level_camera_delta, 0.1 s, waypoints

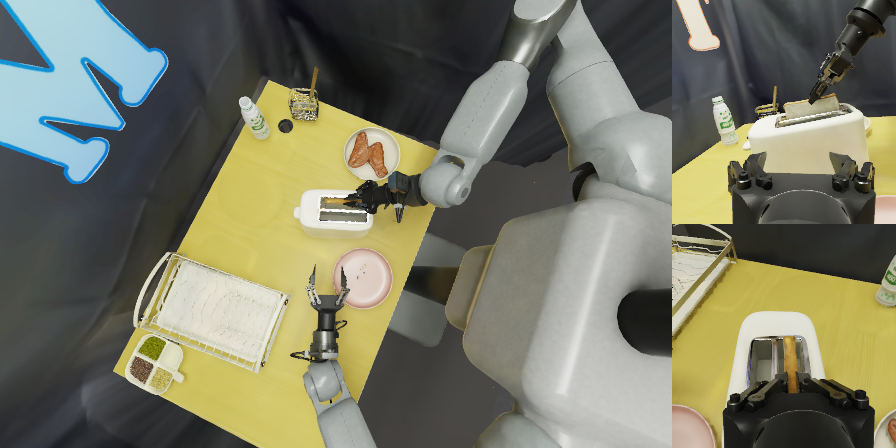R 25 765 182, -69 72 4, 5 0 100, 11. L -22 778 -12, 3 20 98, 98 19 -7, 80. Camera 953, 0 99 15, 100 0 0

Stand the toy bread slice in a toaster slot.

R500503500500500500499 L500500500501500500499
